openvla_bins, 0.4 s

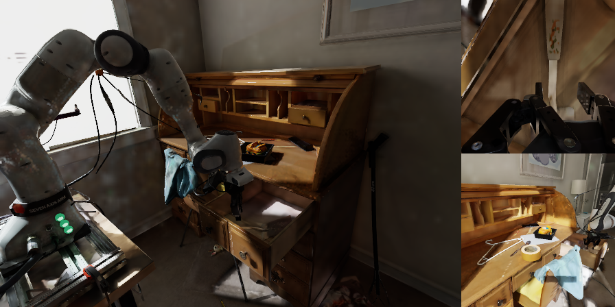R 34 245 901, 14 92 36, 16 -38 91, 43. Camera 666, -7 -92 -38

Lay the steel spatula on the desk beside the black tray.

132 160 140 128 128 128 127
